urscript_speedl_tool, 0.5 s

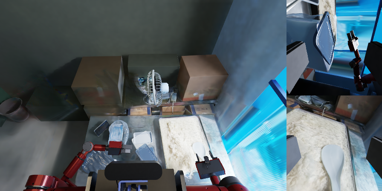R 406 1057 345, 0 39 92, 95 -30 13, 78. L -103 1084 395, 97 22 3, 22 -97 1, 68. Camera 1274, 0 77 63, 100 0 0

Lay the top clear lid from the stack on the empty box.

speedl(in_tool([0.000, 0.000, 0.000, 0.00, 0.00, 0.00]), a=5) # right
rq_move(1) # right
speedl(in_tool([-0.001, -0.046, 0.017, -0.23, 0.00, 0.00]), a=5) # left
rq_move(82) # left
